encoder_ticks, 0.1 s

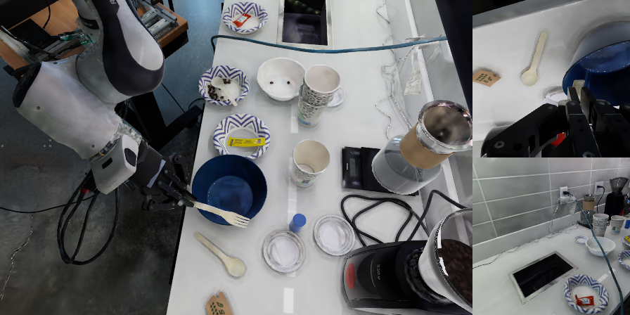R joints -29 27 5 -101 45 148 -78, 710 -263 127, 56 20 -80, -33 94 0, 10. Camera 924 -353 723, -31 34 -89, 75 66 0
1721,2356,2101,900,2558,3727,1158,10

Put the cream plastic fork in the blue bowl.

1762,2274,2110,773,2562,3775,1182,0
